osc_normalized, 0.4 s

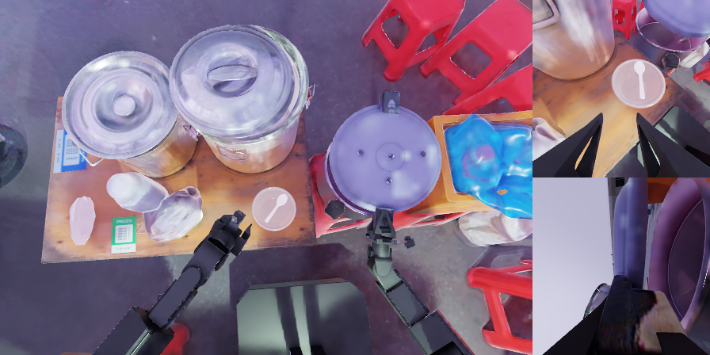R 447 -237 81, 96 -14 23, 23 -2 -97, 29. L 448 204 142, 53 -46 -71, -65 -76 0, 48. Camera 358 131 1068, 23 -1 -97, -8 -100 -1

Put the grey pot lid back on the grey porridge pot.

[-0.003, 0.002, -0.098, 0.020, 0.165, -0.003, 1.00, 0.000, 0.000, 0.000, 0.000, 0.000, 0.000, 0.04]
